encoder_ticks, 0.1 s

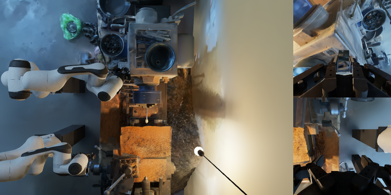R joints 0 -39 -1 -154 0 111 45, 321 -253 309, -5 1 -100, -100 1 5, 85. L joints 30 -6 -33 -120 38 128 52, 595 312 389, 31 52 -80, -86 50 -1, 24. Camera 689 141 1981, 3 0 -100, 100 1 3
2042,1599,2039,297,2048,3316,2560,85,2388,1982,1673,683,2481,3500,2634,24

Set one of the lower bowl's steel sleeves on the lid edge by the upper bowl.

2042,1599,2039,297,2048,3316,2560,85,2376,2111,1642,810,2595,3427,2559,0
